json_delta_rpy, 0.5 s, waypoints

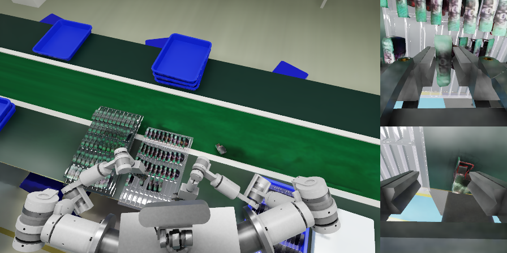R 159 5 77, -16 22 -96, -29 -94 -17, 63. L 322 229 103, -2 -10 -99, -17 -98 10, 22. Camera -84 -30 1399, 49 -2 -87, -5 -100 0

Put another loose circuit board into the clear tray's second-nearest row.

{"right": {"position": {"x": -43.8, "y": -20.1, "z": -34.3}, "rotation": {"roll": -12.5, "pitch": -9.1, "yaw": -10.0}, "grip": 0.87}, "left": {"position": {"x": -0.1, "y": -0.1, "z": -0.1}, "grip": 0.22}}
